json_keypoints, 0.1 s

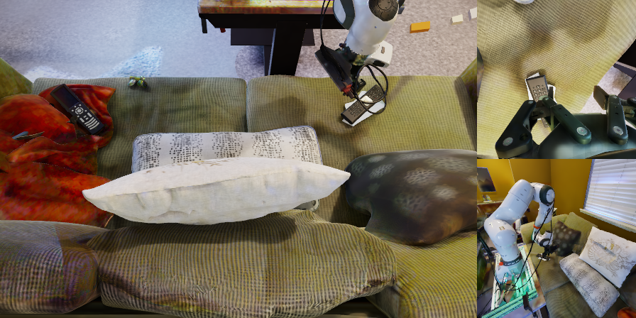R 291 144 146, -15 1 -99, -87 -48 13, 69. Camera 982 -187 982, -45 0 -89, 0 100 0
{"arm": {"points": [309.0, 143.5, 264.1, 329.3, 165.6, 139.6, 251.8, 122.8, 151.5]}}

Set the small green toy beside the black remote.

{"arm": {"points": [312.1, 105.9, 279.6, 330.8, 126.3, 154.5, 252.3, 85.3, 168.2]}}
